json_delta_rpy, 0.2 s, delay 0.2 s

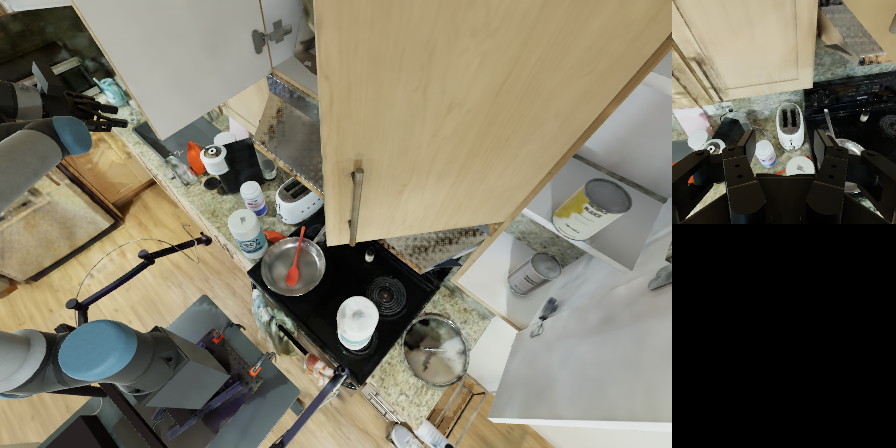R 367 414 902, 76 -6 -65, -16 -98 -10, 53. Camera 228 -460 1444, 40 34 -85, 64 -76 0

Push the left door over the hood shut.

{"arm": {"position": {"x": 4.8, "y": -18.8, "z": 57.0}, "rotation": {"roll": -2.3, "pitch": -3.6, "yaw": -2.4}}}
